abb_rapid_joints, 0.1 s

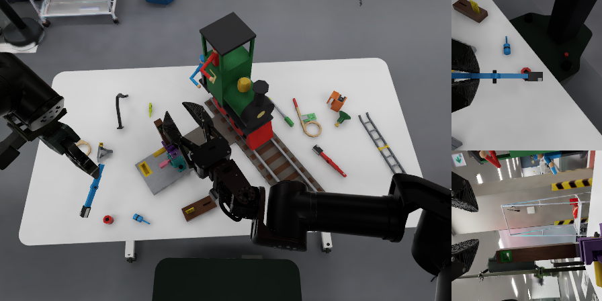R joints -58 -35 93 -113 124 14 47, 498 106 293, 82 57 1, -56 82 10, 39. L joints -112 37 -147 -69 -95 -57 57, 403 344 122, -35 -28 -89, 45 78 -42, 8. Camera 161 -12 856, 39 1 -92, 0 -100 -1
T_ROB_R: MoveAbsJ [-58.5,-35.1,92.8,-113.2,124.4,14.4,47.3], vmax, fine, tool0;
T_ROB_R: g_MoveTo 39.1;
T_ROB_L: MoveAbsJ [-112.4,37.0,-147.2,-68.7,-94.9,-56.8,57.1], vmax, fine, tool0;
T_ROB_L: g_MoveTo 7.8;

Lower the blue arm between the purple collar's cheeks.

T_ROB_R: MoveAbsJ [-58.4,-34.9,92.8,-113.0,124.4,14.5,47.2], vmax, fine, tool0;
T_ROB_R: g_MoveTo 40.4;
T_ROB_L: MoveAbsJ [-111.5,38.6,-145.0,-65.4,-87.5,-61.6,54.8], vmax, fine, tool0;
T_ROB_L: g_MoveTo 0.0;
